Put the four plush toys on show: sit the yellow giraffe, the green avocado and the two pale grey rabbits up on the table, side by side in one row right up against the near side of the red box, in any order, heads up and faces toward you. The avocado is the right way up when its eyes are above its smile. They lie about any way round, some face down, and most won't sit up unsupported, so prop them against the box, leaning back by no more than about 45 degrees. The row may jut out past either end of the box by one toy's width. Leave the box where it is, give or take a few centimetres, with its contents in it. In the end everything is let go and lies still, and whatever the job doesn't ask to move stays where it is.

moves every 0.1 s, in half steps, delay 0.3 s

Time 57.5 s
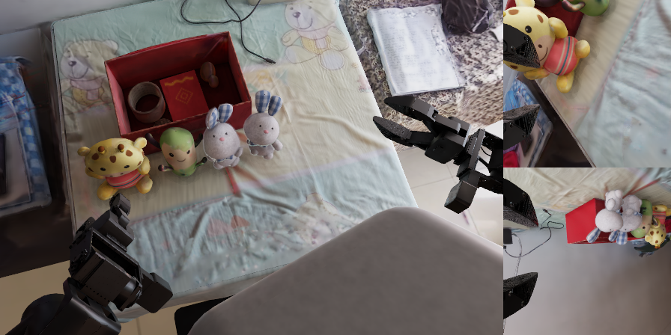C572 R559678334413501549505401510061e630621247 L420688287465578552429513431049e391617189

L420480536502486502500
L441484530502490502500
L473492515e504512501
L490496508e504512499
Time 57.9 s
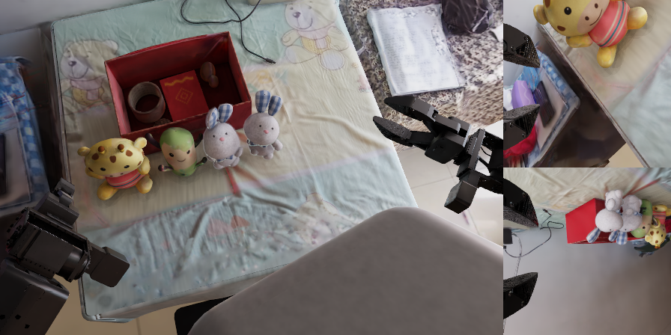C572 R559678334413501549505401510061e630621247 L398681291456578545441513420049e387608189

hold
hold
hold
hold
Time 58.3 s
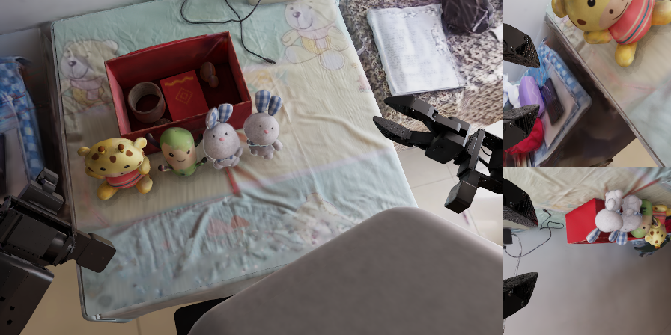C572 R559678334413501549505401510061e630621247 L393680294454577544444513418049e387609190

hold
hold
hold
hold
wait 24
